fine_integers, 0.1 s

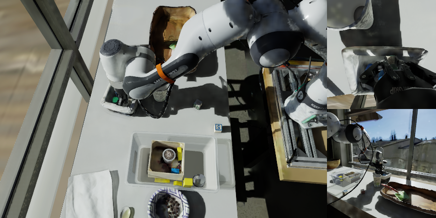R 755 15 39, -1 -1 -100, 20 98 -1, 30. Camera 560 485 904, 3 -46 -89, -100 -7 0
75515,1505,3940,-3213,-31138,111,2982

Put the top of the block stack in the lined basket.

75515,1505,3940,-3213,-31138,111,4403
